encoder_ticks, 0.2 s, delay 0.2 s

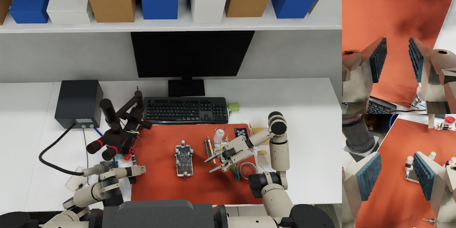R joints 144 -86 79 79 -103 119 -58, 275 -207 185, -27 73 -62, 94 34 0, 36. L joints 55 107 -27 -105 -16 113 100, 301 102 40, 29 -26 -92, -5 96 -28, 25. Camera 7 -23 1190, 45 -2 -89, -3 -100 1
3691,1064,2947,2946,875,3400,1390,36,2670,3264,1739,857,1863,3334,3180,25

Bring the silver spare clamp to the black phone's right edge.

3691,1074,2933,2945,887,3387,1392,35,2665,3260,1742,853,1857,3346,3133,26
